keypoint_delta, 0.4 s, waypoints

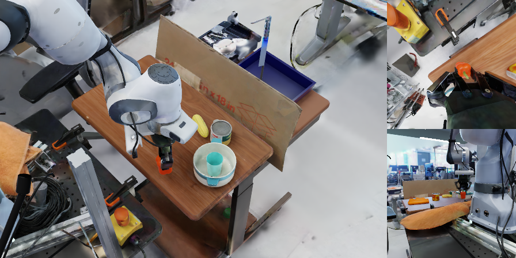R -82 1098 754, -4 100 -1, -17 0 98, 40. Camera 1175, 0 78 62, 100 0 0

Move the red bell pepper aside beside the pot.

R498516494503501541517501462
